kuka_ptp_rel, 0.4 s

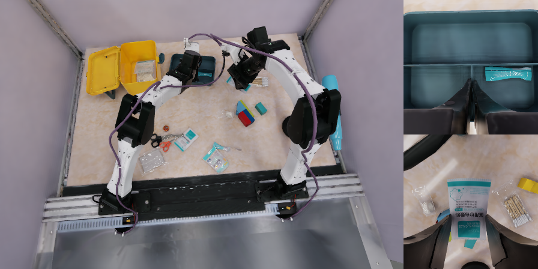R joints 11 114 99 -52 -17 -34, 438 -190 120, 32 37 -87, 75 -66 -1, 55. L joints -32 143 114 -10 -18 -13, 565 10 32, 79 -13 -60, -17 -98 -1, 2. Camera -36 -3 840, 34 -1 -94, -8 -100 -2

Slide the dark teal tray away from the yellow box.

R: GRIP(13.7)
L: PTP_REL {A1 -0.54, A2 -11.38, A3 -20.27, A4 10.05, A5 9.58, A6 7.71}
L: GRIP(0.0)
